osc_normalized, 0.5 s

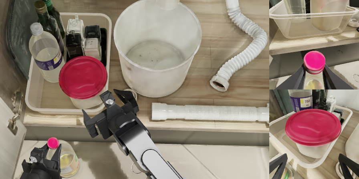R 484 125 318, 72 56 -40, 61 -79 0, 99. L 381 257 233, 92 -20 -34, -21 -98 1, 30. Camera 107 22 1234, 42 1 -91, 3 -100 0

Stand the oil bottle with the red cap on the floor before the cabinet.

[0.006, 0.009, -0.006, -0.001, 0.004, 0.000, -0.99, -0.001, -0.004, 0.001, -0.006, 0.007, 0.002, 1.00]
